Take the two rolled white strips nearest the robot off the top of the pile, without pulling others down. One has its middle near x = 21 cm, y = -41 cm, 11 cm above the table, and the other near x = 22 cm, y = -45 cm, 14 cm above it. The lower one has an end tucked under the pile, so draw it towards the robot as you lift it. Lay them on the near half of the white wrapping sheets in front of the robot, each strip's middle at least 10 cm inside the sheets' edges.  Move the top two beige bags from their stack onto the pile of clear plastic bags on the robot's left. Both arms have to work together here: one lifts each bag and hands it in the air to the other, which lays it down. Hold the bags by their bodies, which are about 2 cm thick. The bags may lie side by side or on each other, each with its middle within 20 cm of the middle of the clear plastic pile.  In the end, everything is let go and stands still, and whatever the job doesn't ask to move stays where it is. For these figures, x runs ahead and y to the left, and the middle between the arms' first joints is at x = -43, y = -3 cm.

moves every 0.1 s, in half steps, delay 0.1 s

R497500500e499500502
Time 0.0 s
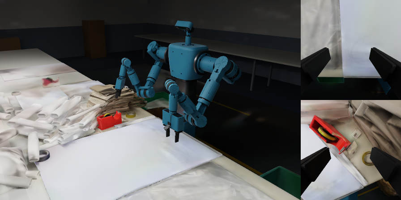C520 R428690774478597487513516598072e479682776 L527690589501600501444500583072e569670611

R489496494499502502500e496500502 L496498502
R480492493498504506500e492500507 L496498502
R470490493498506509500e489502512
R463486492497508510500e484500515
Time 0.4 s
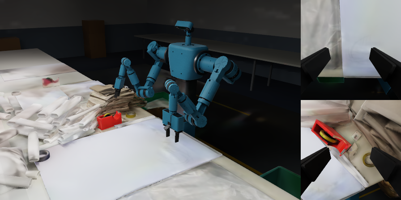C520 R425689774475596487515517597072e478682777 L527690589501600501444500583072e569670611

R454482491494508511500e478500519
R448480489493510512500e475500523
R444476485494512515500e473500529
R442474484491512516500e470500533
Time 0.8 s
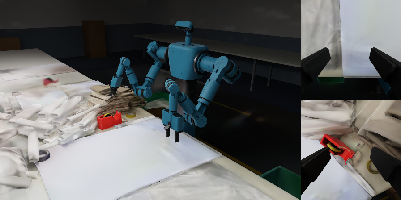C520 R415685772466593485521523595072e473682782 L527690589501600501444500583072e569670611

R440472483489512514500e468498536
R440470480488514513500e464496538
R440468477486514515500e463494542
R441470473485514514500e462494547
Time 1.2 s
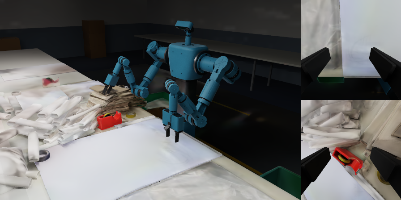C520 R404680769456588482527532591072e467681789 L527690589501600501444500583072e569670611

R446472469482514511500e463492549
R451474468480514507500e461488551
R454476468479512504500e460486553
R460482467479512501500e462484557
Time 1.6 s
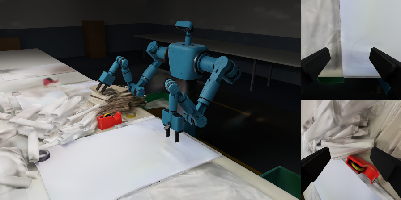C520 R391673762446580475535549580072e458679801 L527690589501600501444500583072e569670611

R467488467477514500500e464482558
R471492468475514496500e467480560
R477500470476514492500e465478559
R481506473477516487500e467474560
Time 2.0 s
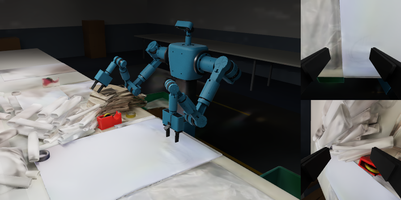C520 R384670755444575466544562565072e450676813 L527690589501600501444500583072e569670611

R485512476475516483500e470472560
R490516483476518482500e473472562
R494522488477520477500e476470562
R496526492477520475500e478470559
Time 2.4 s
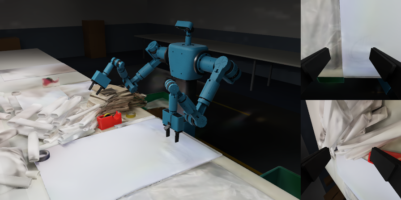C520 R381673750448575459559566546072e444670827 L527690589501600501444500583072e569670611

R500530497478522473500e483470560
R500532503479524471500e484468558
R502534507480526470500e486468555
R504534511481526468500e490468553
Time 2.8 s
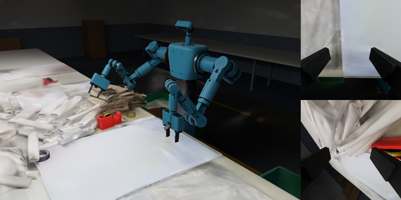C520 R381679750456578454578558523072e441663839 L527690589501600501444500583072e569670611

R502532514481528468500e491468551
R501530518483530470500e494468551
R501530521483530470500e497470548
R503528522485528471500e499472544
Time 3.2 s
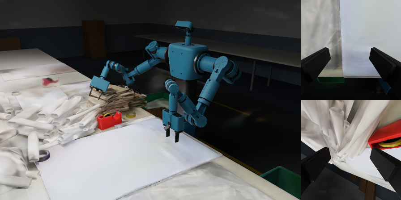C520 R382685753465580452592539497072e439657850 L527690589501600501444500583072e569670611

R502526524486528472500e498472539
R500522523488528473500e499474534
R499520522488526476500e500476530
R498516519490524480500e501480528
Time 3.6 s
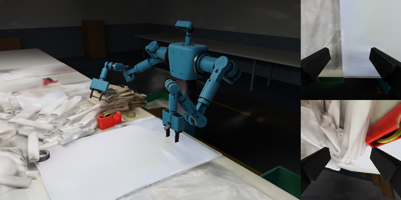C520 R382690758471581450595518475072e439651858 L527690589501600501444500583072e569670611

R498514519492522481500e502482524
R499512514492518484500e501486518
R499510512494514488500e502488514
R500508507494510491500e502492511
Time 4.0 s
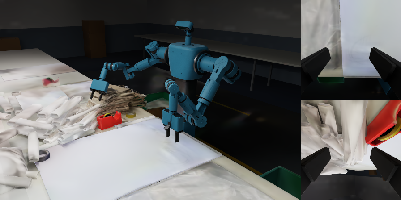C520 R382692762474582449592505460072e439647863 L527690589501600501444500583072e569670611

R500504503496506495500e501496506
Re500498500
hold
R501502496
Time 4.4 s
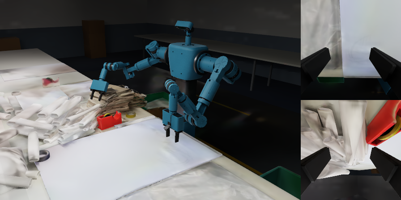C520 R382693763474582449590502457072e440647863 L527690589501600501444500583072e569670611

R501502496
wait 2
R489532479e495514476
R472590441e493540437
R475604433e494546428
R493556462e497524460
R502514491
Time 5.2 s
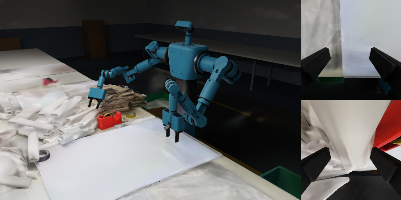C520 R378708753475582449590501456072e439653855 L527690589501600501444500583072e569670611

hold
hold
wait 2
R500500500500500500460
R500500500500500500460
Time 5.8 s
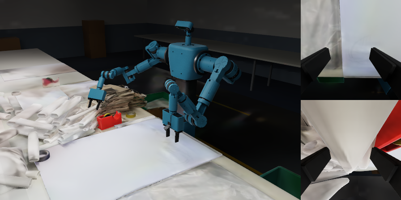C520 R378709753475582449590501456072e439653854 L527690589501600501444500583072e569670611

R500500500500500500467
R500500500500500500483
R498500499500500500491
R498498499500500500491
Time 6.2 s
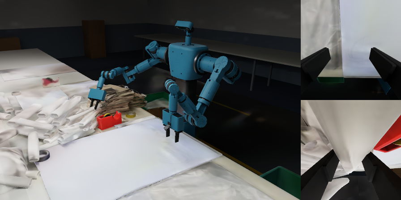C520 R378709753475582449590501456038e439653854 L527690589501600501444500583072e569670611

R500500500500500500491
R508490503
R514482505
R515478506
R515478506
R514478505
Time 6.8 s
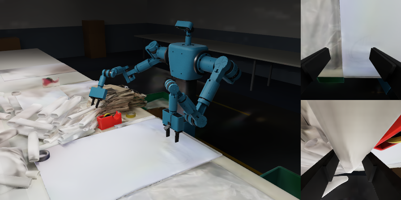C520 R381705753475582448590501457037e439652856 L527690589501600501444500583072e569670611

R512476504
R512476504
R510476503
R509476504
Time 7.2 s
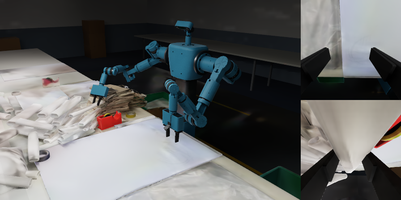C520 R384700754475582449590501457037e439651858 L527690589501600501444500583072e569670611

R509474504
R509474504
R510474503
R510474503
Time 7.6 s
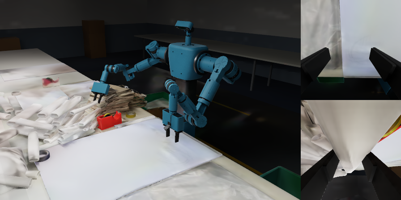C520 R386695755474582449590501457037e439649860 L527690589501600501444500583072e569670611

R510474503
R506484502
R502496501
hold
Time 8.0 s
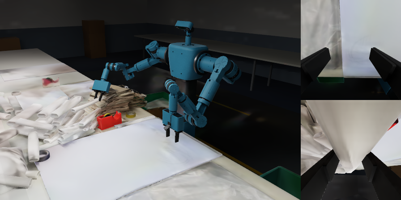C520 R387691756474582449590501457037e438648860 L527690589501600501444500583072e569670611

hold
R521512473503494500490e493506480
R581542406510476500490e483524430
R656564337515456504490e477542372
R713562302513442510490e483548334
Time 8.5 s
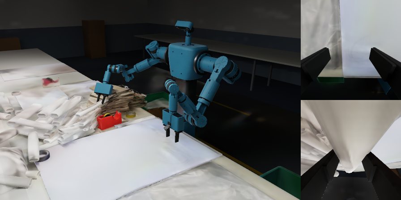C520 R399697743480584450594504467037e436651850 L527690589501600501444500583072e569670611

R732544310511438516490e496540324
R710522348508446516490e505526341
R640504408502466511490e509514396
R558500463499486504490e506504459
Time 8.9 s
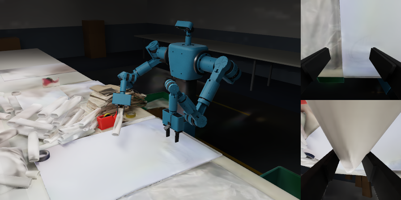C520 R439705711490587451599514504037e435658820 L527690589501600501444500583072e569670611

R512500494
hold
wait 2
R549540469498498493490e527530475
R673618410492494481490e595594431
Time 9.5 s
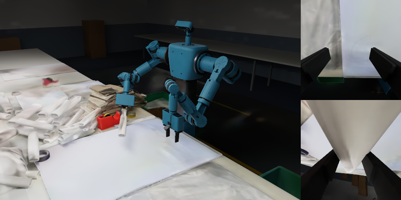C520 R447707705492586450598515510037e438661813 L527690589501600501444500583072e569670611

R790654379488488473490e658632404
R698592431493490482490e607580441
R632542462495494486490e574544468
R568520476495498494490e540524483
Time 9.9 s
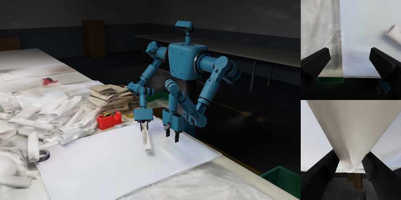C520 R486727689506583445599503515037e457677801 L527690589501600501444500583072e569670611

R533506493
hold
hold
hold
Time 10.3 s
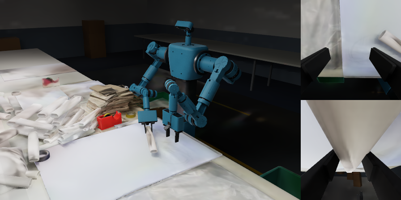C520 R494730686509582443599501516037e462680800 L527690589501600501444500583072e569670611

R500518500e505504504
R500548500e514510508
R500556503e516512509
R500530503e509506504
R502506501
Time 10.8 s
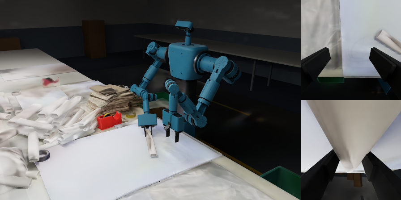C520 R494737686508582443599500515037e464682801 L527690589501600501444500583072e569670611

hold
hold
hold
R499500502500500500536
R500498500500500500536
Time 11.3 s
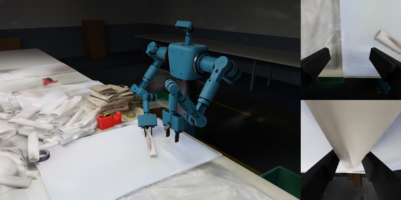C520 R494738686508582443599500515042e464682801 L527690589501600501444500583072e569670611

R500488500500500500525
R500478500500500500510
R500474500
R500472500
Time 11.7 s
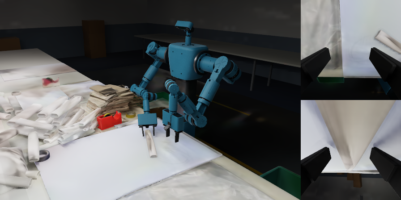C520 R494735686508582443599501516072e464681801 L527690589501600501444500583072e569670611

R498472499
R498472499
R500472500
R501470498
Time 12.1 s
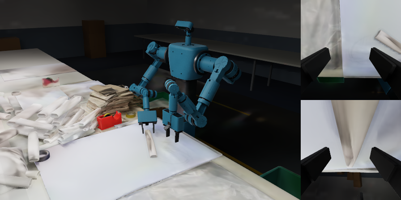C520 R493730686508582443599501516072e462680800 L527690589501600501444500583072e569670611

R501470498
R498472499
R498472499
R500472500
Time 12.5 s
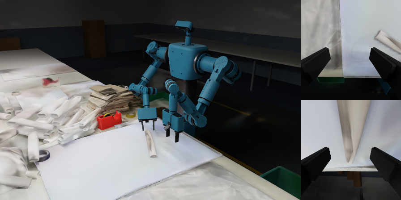C520 R493724686508582443599501515072e460679798 L527690589501600501444500583072e569670611

R500482500
R500494500
hold
hold
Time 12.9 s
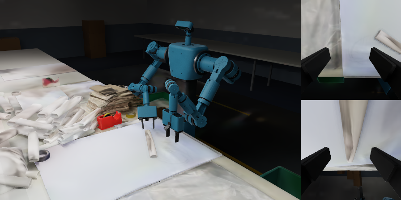C520 R493721686508582443599501515072e459678797 L527690589501600501444500583072e569670611

hold
R488498499e498498499
R456492499500506503500e492496504
R409484501502510507500e487494510
R368478508504514508500e482492517
R337470520504518508500e476490525
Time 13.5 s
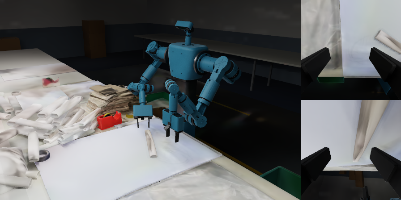C520 R480718686503582444599504511072e458677799 L527690589501600501444500583072e569670611

R315464535503520510500e473490532
R302458553504520508500e472490537
R299454573505522504500e472488537
R307450589503522500500e473488539
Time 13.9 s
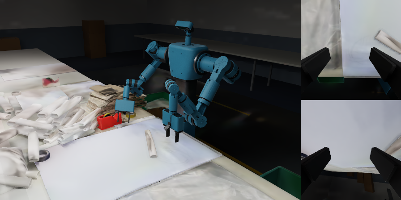C520 R441711695490584447599510497072e452675805 L527690589501600501444500583072e569670611

R319450603501518498500e474488541
R337452612500516497500e478488539
R360456615496514495500e481490538
R384458613495512494500e483490535
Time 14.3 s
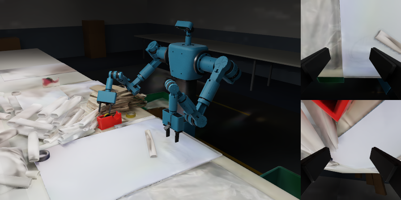C520 R408702715485585450599509486072e448673812 L527690589501600501444500583072e569670611

R406462604493510492500e484492531
R427468590492506494500e488492526
R447474573492504494500e491494521
R465482553494502495500e494496515
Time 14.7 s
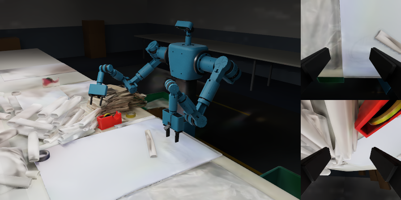C520 R386694738486583446598503480072e445671819 L527690589501600501444500583072e569670611

R479488531e497498508
R492496511e499500504
hold
hold
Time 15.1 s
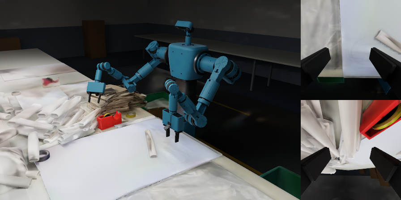C520 R383692744487582445598501479072e444670821 L527690589501600501444500583072e569670611

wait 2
R496512489498502499500e504504495
R488546463e511510478
R484586435e517514460
R487608425e522516451
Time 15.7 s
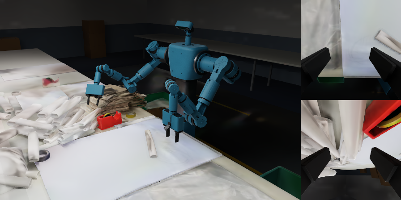C520 R381695741487582444597500478072e444671819 L527690589501600501444500583072e569670611

R495604434e521514456
R500572457e515510471
R503530482e507504488
R502506497
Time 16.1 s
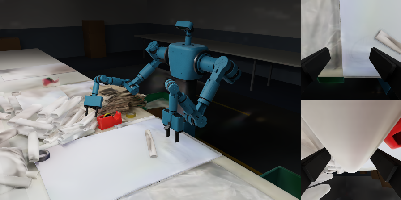C520 R378716728488582444598500478072e448673811 L527690589501600501444500583072e569670611

hold
hold
hold
R500500500500500500460
R500500500500498500460
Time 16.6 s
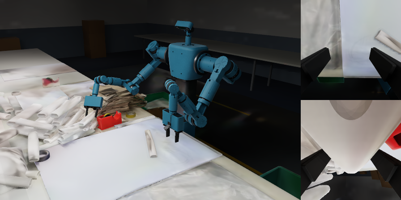C520 R379716728488582444598500478066e448674810 L527690589501600501444500583072e569670611

R500500500500498500471
R500500500500500500486
R500500500500500500491
R500500500500500500491
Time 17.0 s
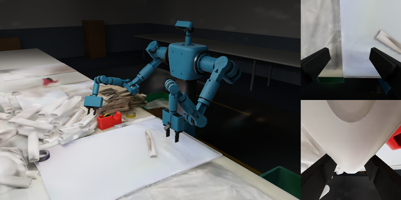C520 R379716728488582444598500479040e448674810 L527690589501600501444500583072e569670611

R500500500500500500491
R505492504
R510482507
R511480508
R510480510
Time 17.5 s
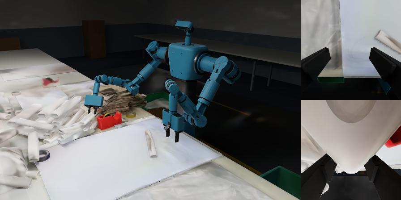C520 R380714728488582444598500479040e448674811 L527690589501600501444500583072e569670611

R508478509
R507478508
R508476506
R506476505
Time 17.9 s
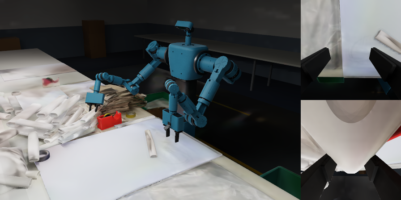C520 R382710730488582444598500479040e448674813 L527690589501600501444500583072e569670611

R505476504
R505476504
R505474504
R505474504
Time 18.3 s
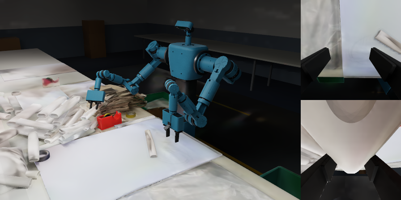C520 R383704731488582444598500479040e447673813 L527690589501600501444500583072e569670611

R504474505
R505474504
R505476504
R505476504
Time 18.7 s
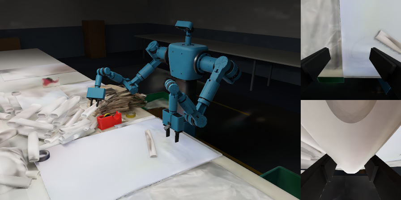C520 R385699732488582444598500479040e446672814 L527690589501600501444500583072e569670611

R504474505
R504474505
R504476505
R505476504
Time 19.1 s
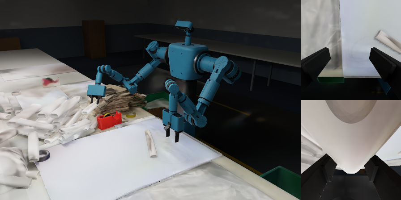C520 R386694733488582444598500479040e445671814 L527690589501600501444500583072e569670611

R502484501
R500494500
hold
hold
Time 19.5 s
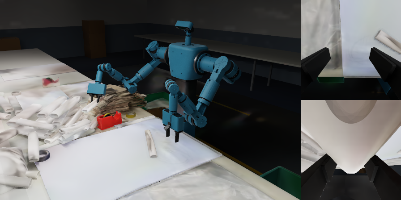C520 R386691733488582444598500479040e444670814 L527690589501600501444500583072e569670611

hold
R502502494e501500498
R509502479500498503490e501500496
R521506456501496506490e500498493
R534510435502496507490e498496489
R549514419502492507490e499494482
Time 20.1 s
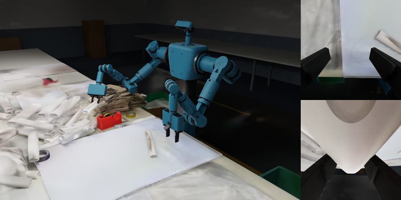C520 R389692727486582444598503480040e444670813 L527690589501600501444500583072e569670611

R564520406502490507490e500494477
R583528397501488506490e501494476
R600536395501484506490e501494476
R615544399500484503490e503494472
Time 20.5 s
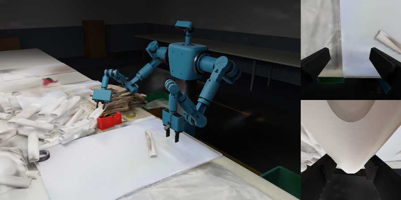C520 R403697706486582444599508487040e444669808 L527690589501600501444500583072e569670611

R630552405499482502490e506496472
R641558416500480500490e506498472
R646564433501480496490e507496470
R644564449501482496490e508498473
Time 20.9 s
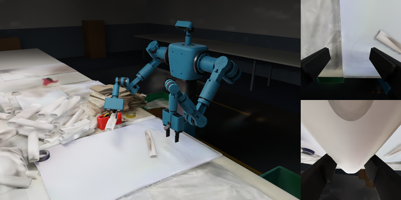C520 R431708687494581442600508500040e445668802 L527690589501600501444500583072e569670611

R635564464502484494490e508500476
R623558477502484494490e508500476
R601548489502486494490e506500482
R576536495504490495490e505500486
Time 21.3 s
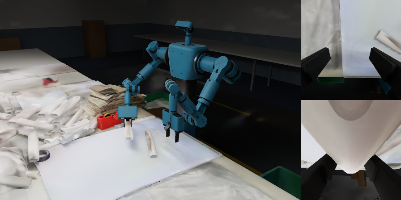C520 R456719680503581442599503510040e447668798 L527690589501600501444500583072e569670611

R544522498502496497490e503500490
R516508499e502500497
hold
hold
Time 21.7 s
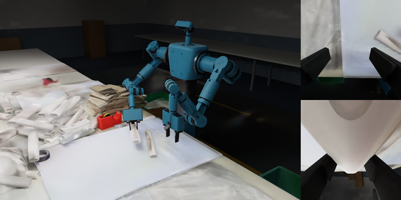C520 R467724679508582443599500515040e448668796 L527690589501600501444500583072e569670611

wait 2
R501528498e509508502
R501578498e525524504
R500590503e528528506
R502548504e515516504
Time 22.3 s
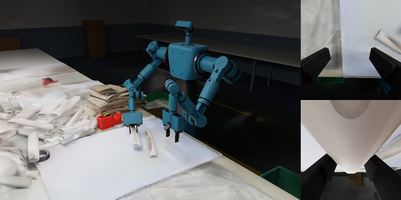C520 R466734679508582443599500515040e450670797 L527690589501600501444500583072e569670611

R503512502
hold
hold
hold
R500498500500500500533
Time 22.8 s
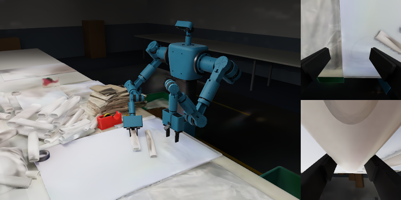C520 R466737679508582443599500515040e452672797 L527690589501600501444500583072e569670611

R500496500500500500533
R500488500500500500522
R500478500500500500507
R500474500
